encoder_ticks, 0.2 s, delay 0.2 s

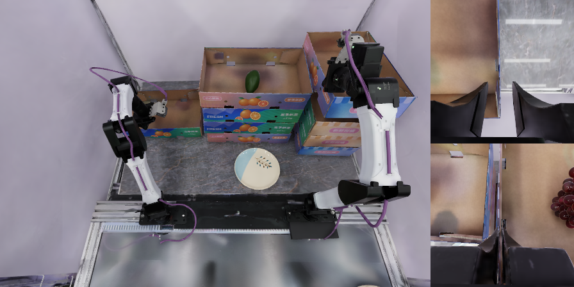R joints 0 81 110 -61 3 2, 354 -307 407, 85 -3 -53, -4 -100 -1, 3. L joints 15 124 117 -87 14 106, 401 400 133, -1 -26 -97, -100 1 1, 36. Camera -180 47 955, 49 3 -87, -1 -100 -5
2051,2975,3303,1353,2078,2069,3,2215,3457,3379,1059,2209,3249,36

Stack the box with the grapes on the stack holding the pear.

2038,2926,3193,1479,2082,2057,0,2215,3457,3379,1059,2209,3249,36
